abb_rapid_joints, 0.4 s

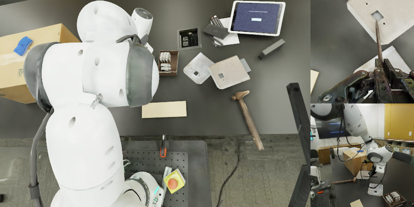R joints -14 43 18 -106 25 134 52, 583 126 172, -16 50 -85, 95 31 0, 10. Camera 147 -203 954, 28 20 -94, 3 -98 -20
MoveAbsJ [-14.2,43.0,18.1,-105.6,25.1,134.4,51.9], vmax, fine, tool0;
g_MoveTo 9.9;

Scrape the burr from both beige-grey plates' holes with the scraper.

MoveAbsJ [-12.9,42.1,17.3,-106.6,24.3,135.9,53.2], vmax, fine, tool0;
g_MoveTo 0.0;
